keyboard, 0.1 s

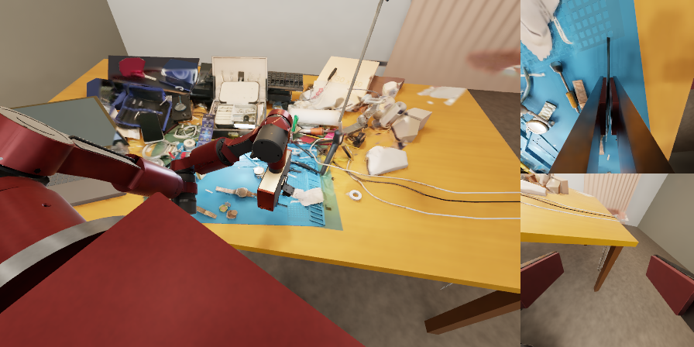R 576 567 2, 57 33 75, 82 -29 -50, 92. L 43 608 423, 1 100 0, -34 0 -94, 3. Base. Head 37 49. Camera 656, 0 75 66, 100 0 0

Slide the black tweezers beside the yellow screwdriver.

L> d3 f1 s2 e1 x3
